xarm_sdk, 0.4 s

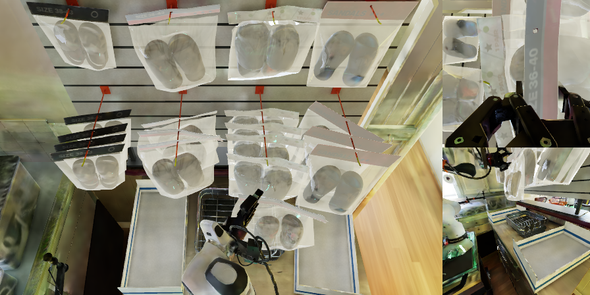R 474 -102 586, 83 -56 0, 1 1 -100, 40. Camera -16 2 1504, 59 2 -80, 3 -100 0
arm.set_servo_cartesian([474.4, -101.9, 586.3, -89.8, 0.7, -124.3])
arm.set_gripper_position(408)

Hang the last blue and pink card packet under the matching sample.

arm.set_servo_cartesian([472.5, -45.2, 589.8, -89.8, 0.1, -121.4])
arm.set_gripper_position(0)
